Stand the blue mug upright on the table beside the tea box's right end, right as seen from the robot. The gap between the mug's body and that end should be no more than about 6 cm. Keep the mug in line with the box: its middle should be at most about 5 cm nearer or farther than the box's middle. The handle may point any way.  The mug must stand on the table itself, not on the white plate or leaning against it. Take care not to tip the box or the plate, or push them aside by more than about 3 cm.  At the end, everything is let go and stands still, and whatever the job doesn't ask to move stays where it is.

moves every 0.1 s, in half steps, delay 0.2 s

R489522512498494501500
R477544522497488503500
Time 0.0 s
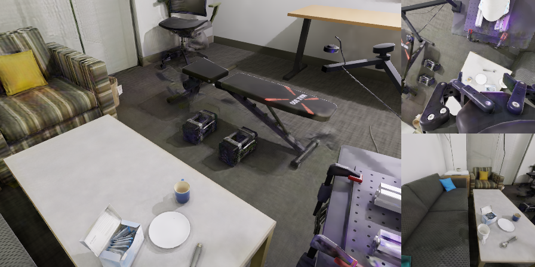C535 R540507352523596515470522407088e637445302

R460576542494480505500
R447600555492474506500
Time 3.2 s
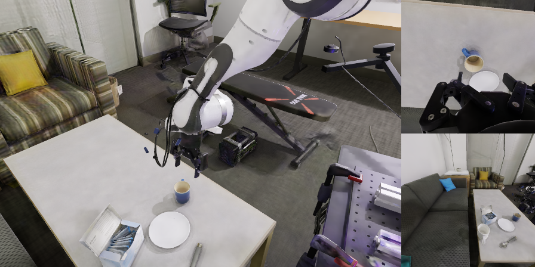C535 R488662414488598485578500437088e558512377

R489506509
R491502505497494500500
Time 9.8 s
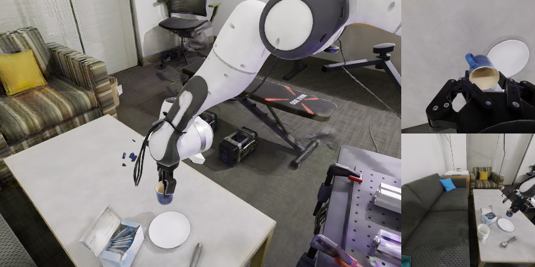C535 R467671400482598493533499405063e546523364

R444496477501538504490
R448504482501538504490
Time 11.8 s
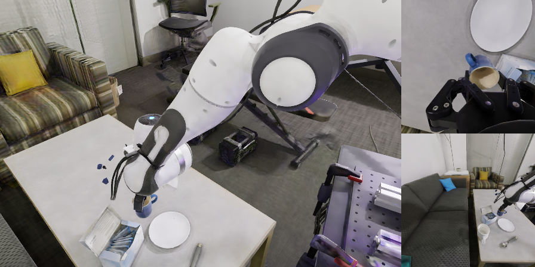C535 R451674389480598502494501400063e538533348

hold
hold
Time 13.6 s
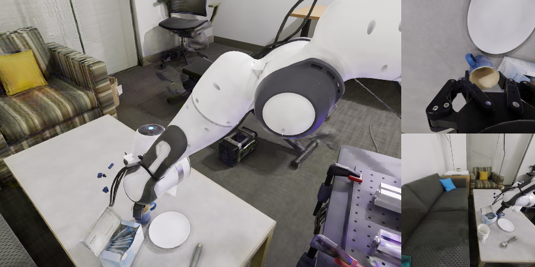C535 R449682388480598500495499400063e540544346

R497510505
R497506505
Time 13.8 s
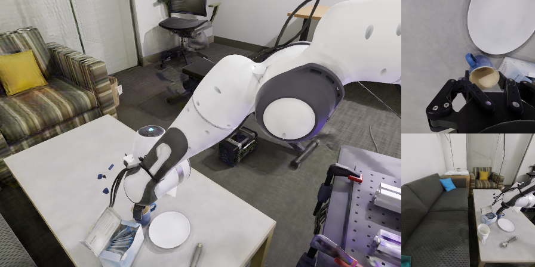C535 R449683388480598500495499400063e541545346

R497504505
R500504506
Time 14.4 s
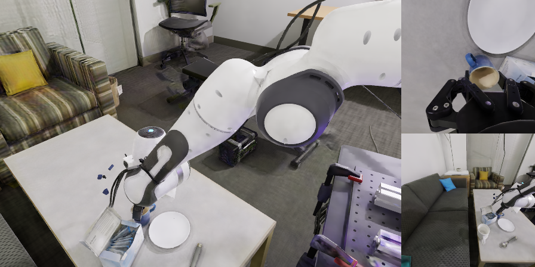C535 R449684388479598501494499400063e541547346

R504504502
R503504500
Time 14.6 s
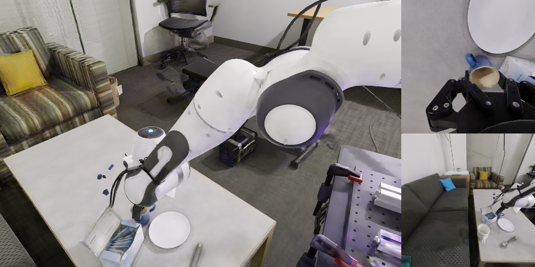C535 R448684388479598501493500400063e541547346

R504504499
R504504499
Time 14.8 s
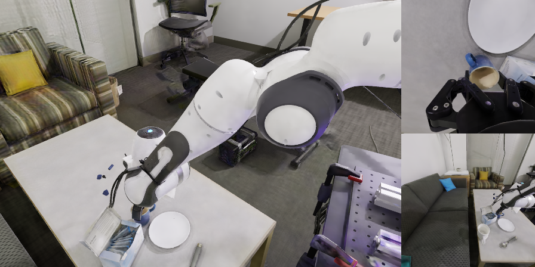C535 R448684388479598501493500400063e541547346

R504504499
R504504499
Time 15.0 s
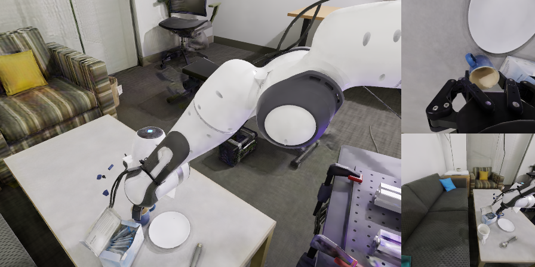C535 R448684388479598501494500400063e541547346

R504502499500500500514
R504502499500500500513
R504500499500500500513
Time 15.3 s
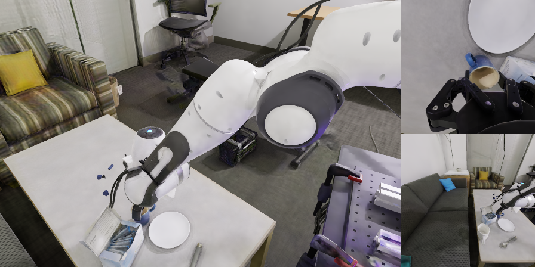C535 R448684388479598501494500400063e541547346

R503498500500500500508
R500474503
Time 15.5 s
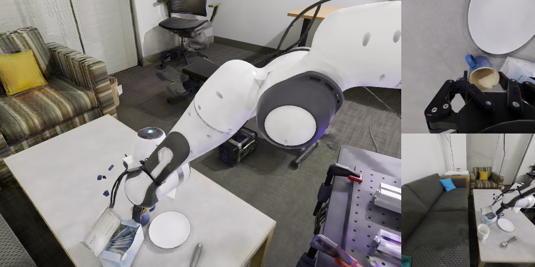C535 R449684388480598501494500400073e541548346

R498456504
R504422502
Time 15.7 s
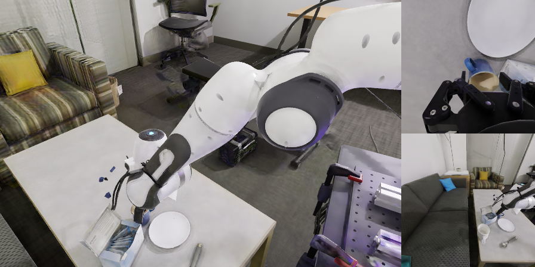C535 R450686388480598501494500400077e542548346

R511392501
R520366496
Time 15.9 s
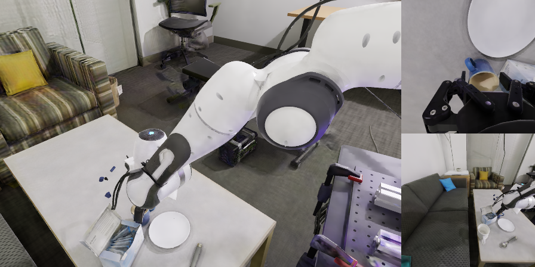C535 R450685388480598502493500400077e541547346

R528350489
R534354481496498498511
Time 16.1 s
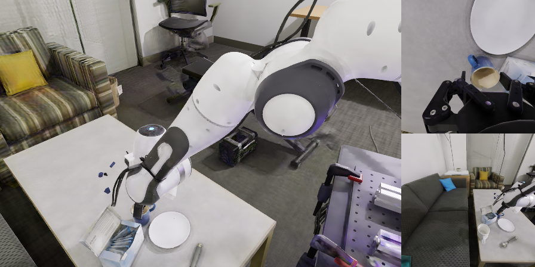C535 R450680390480598503492501400077e540541347

R536366475494496500511
R534402472496496501509
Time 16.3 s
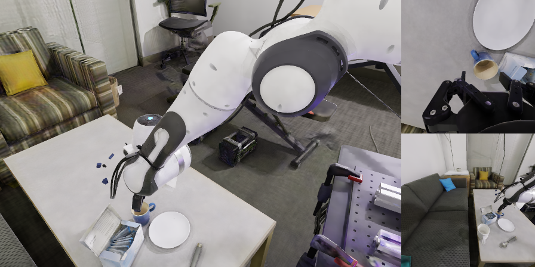C535 R450672391480598504492502400078e538532347

R528434471496496501500
R522458473497496503500
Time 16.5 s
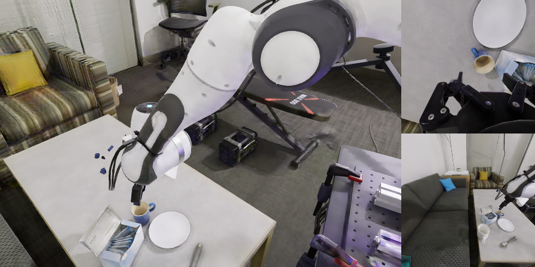C535 R451664391481598503491502400088e538523348

R515470477498496504500
R509472482498496504500
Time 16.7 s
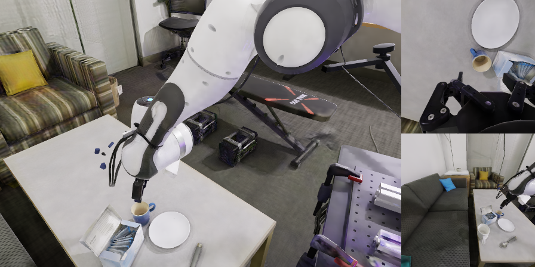C535 R453661390482598503491501400088e538518348

R503470485498496504500
R504472486497496503500
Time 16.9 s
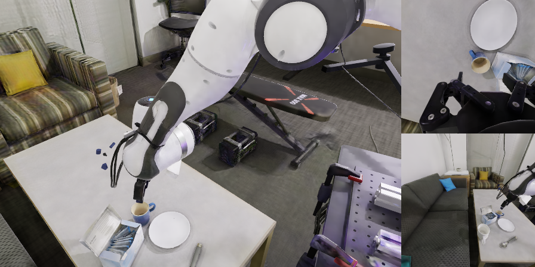C535 R454661390482598503492501400088e538517348

R508482488
R512494492
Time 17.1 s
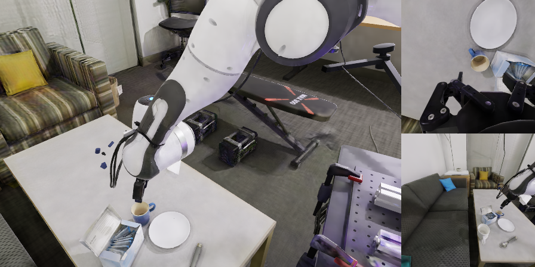C535 R453659389480598503493501400088e538516348

R512504495
R509510498
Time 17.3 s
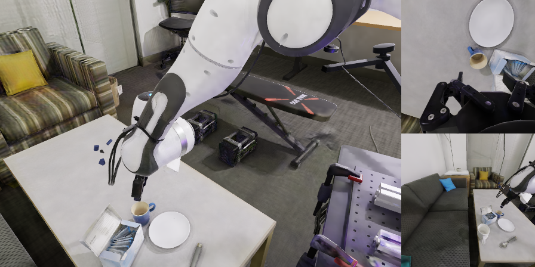C535 R453656388480598502494501400088e538513348

R502508499
R497506500
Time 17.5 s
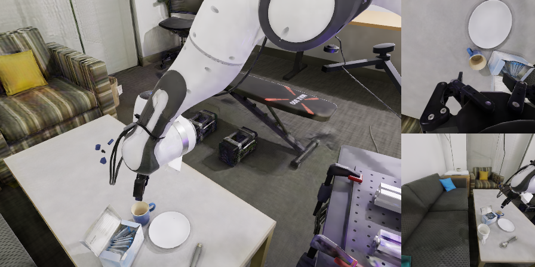C535 R455656388480598501494500400088e538512348

R494504502
R493504504
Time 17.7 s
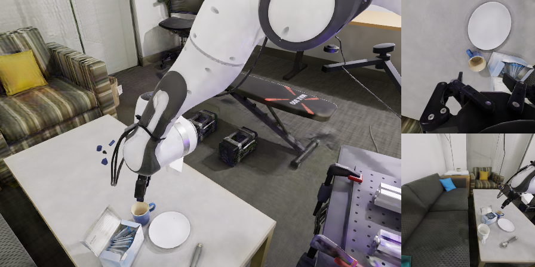C535 R455657388480598501494500400088e538512348

R493504504
R494504502
R493504504
R494504502
R494504502
R497506503
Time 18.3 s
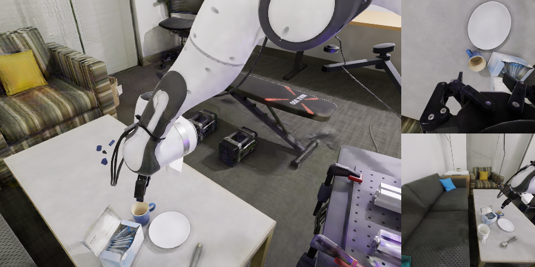C535 R455657388480598501494500400088e538512348

R498506501
R498504501
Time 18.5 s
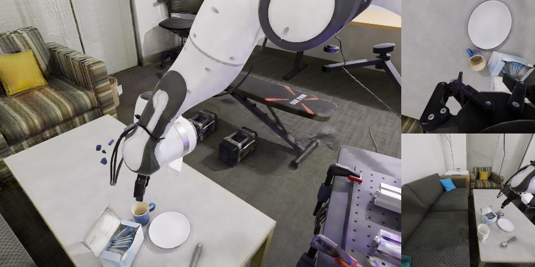C535 R455656388480598501494500400088e538512348

hold
hold
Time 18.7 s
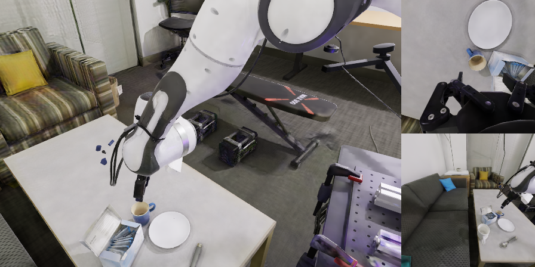C535 R455657388480598501494500400088e538513348

hold
hold
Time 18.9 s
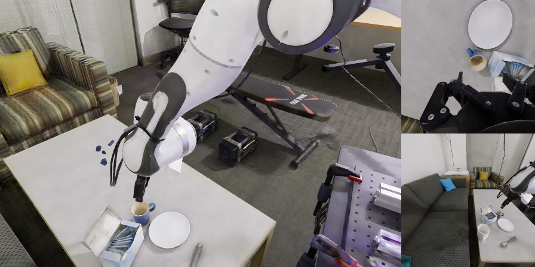C535 R454657388480598501494500400088e538513348

hold
hold
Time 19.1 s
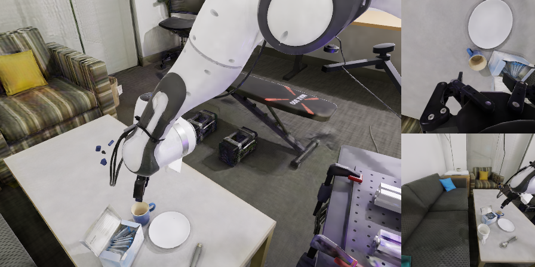C535 R454657388480598501494500400088e538513348

hold
hold
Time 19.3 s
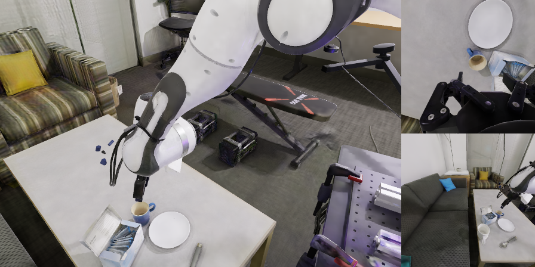C535 R454657388480598501494500400088e538513348

hold
hold
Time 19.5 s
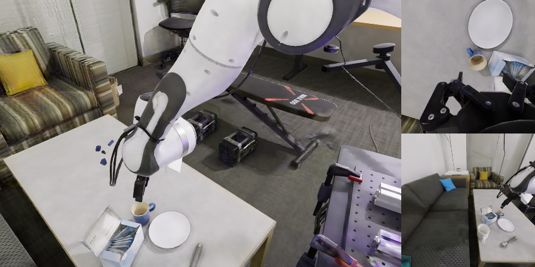C535 R454657388480598501494500400088e538513348

hold
hold
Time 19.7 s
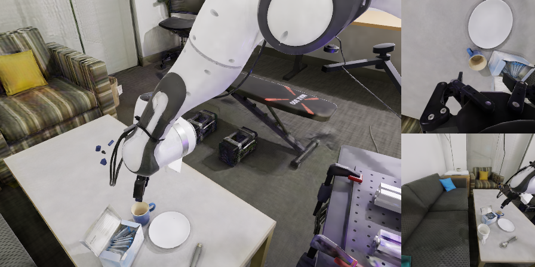C535 R454657388480598501494500400088e538513348

hold
hold
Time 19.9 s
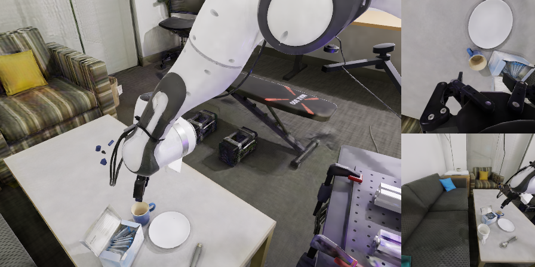C535 R454657388480598501494500400088e538513348

hold
hold
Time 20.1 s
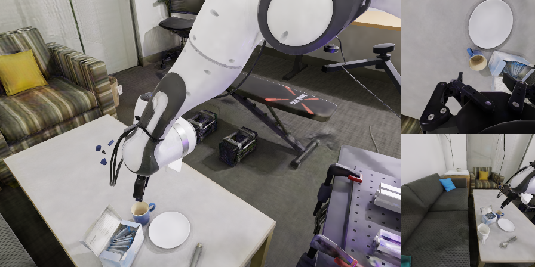C535 R454657388480598501494500400088e538513348

done
